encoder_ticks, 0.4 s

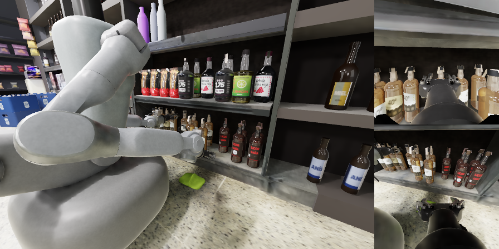R joints -107 76 56 114 8 -14 -32, 300 -342 127, 78 20 -59, 27 -96 3, 97. L joints 50 -72 5 -80 -19 -13 -21, 644 83 242, 99 -16 3, -16 -99 0, 47. Camera -320 -655 517, 79 54 -29, 56 -83 0
827,2914,2686,3349,2140,1886,1684,97,2617,1228,2105,1135,1833,1902,1807,47

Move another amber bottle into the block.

827,2914,2686,3349,2140,1886,1684,97,2621,1227,2107,1135,1831,1907,1806,48
